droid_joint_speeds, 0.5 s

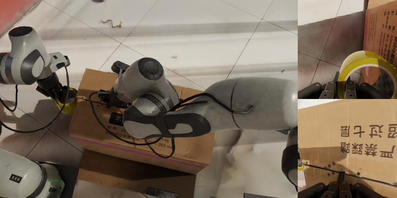R joints 42 25 23 -111 5 159 60, 299 215 289, 3 44 -90, -6 -90 -44, 0. L joints -10 -13 11 -159 -3 134 3, 317 439 218, -20 -9 -97, 0 -100 9, 15. Camera -38 15 1151, 40 6 -91, 15 -99 0

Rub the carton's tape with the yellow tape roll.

[0.00, 0.00, 0.00, 0.00, 0.00, 0.00, 0.00, 1.00, 0.01, -0.09, -0.01, 0.02, 0.02, -0.11, -0.03, 0.99]
